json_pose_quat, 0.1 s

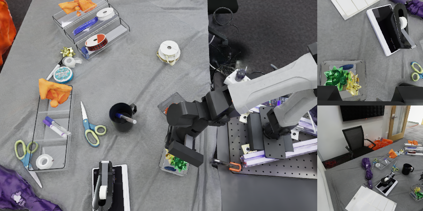R 367 86 134, 45 33 -83, 89 -26 37, 29. Camera 393 339 886, 3 -45 -89, -100 -7 1
{"arm": {"position": [0.367, 0.086, 0.134], "rotation": [0.015, 0.740, 0.606, 0.291], "gripper": 0.029}}

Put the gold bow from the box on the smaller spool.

{"arm": {"position": [0.370, 0.097, 0.142], "rotation": [0.025, 0.726, 0.628, 0.280]}}
